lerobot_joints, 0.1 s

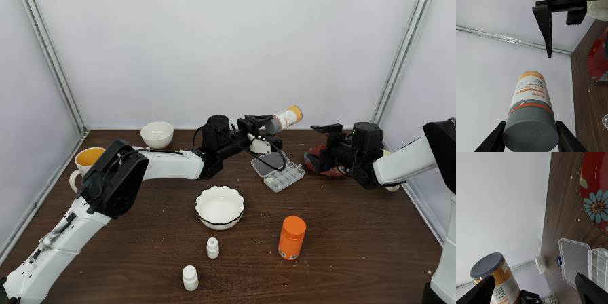R joints 9 110 51 44 -20 94, 497 -260 127, 84 48 -25, -29 1 -96, 85. L joints -43 152 118 40 14 77, 502 -125 179, 54 -84 9, -12 -19 -97, 50. Camera -193 -8 648, 78 1 -63, 1 -100 0
{"right_j1.pos": 9.2, "right_j2.pos": 109.7, "right_j3.pos": 51.0, "right_j4.pos": 43.6, "right_j5.pos": -19.8, "right_j6.pos": 94.4, "right_grip.pos": 96, "left_j1.pos": -43.2, "left_j2.pos": 151.7, "left_j3.pos": 117.6, "left_j4.pos": 39.8, "left_j5.pos": 14.0, "left_j6.pos": 76.8, "left_grip.pos": 56}

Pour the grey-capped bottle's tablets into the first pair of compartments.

{"right_j1.pos": 14.6, "right_j2.pos": 109.3, "right_j3.pos": 50.8, "right_j4.pos": 43.4, "right_j5.pos": -19.9, "right_j6.pos": 94.4, "right_grip.pos": 97, "left_j1.pos": -43.1, "left_j2.pos": 150.8, "left_j3.pos": 117.1, "left_j4.pos": 29.9, "left_j5.pos": 15.0, "left_j6.pos": 80.5, "left_grip.pos": 10}
